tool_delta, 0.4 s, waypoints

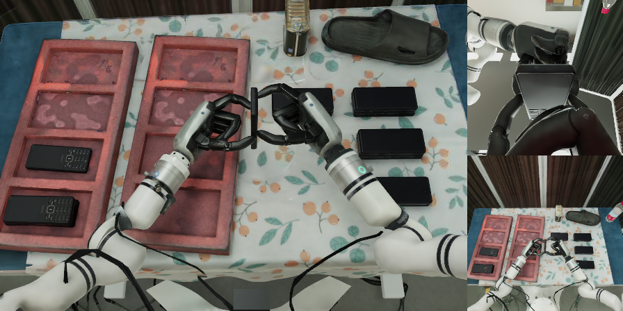R 17 706 411, -85 -52 0, 1 -1 100, 65, tips -37 85 126, -51 139 138, -41 82 79, -53 83 61, -69 81 50. L -2 733 413, 87 -50 0, 1 0 100, 53, tips 35 86 122, 58 130 138, 53 77 89, 60 78 64, 75 77 52. Camera 890, -4 90 43, 100 4 0

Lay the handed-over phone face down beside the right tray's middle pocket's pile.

R498501507500501500510t500500500i500499500 L498500502500499501487t500500500
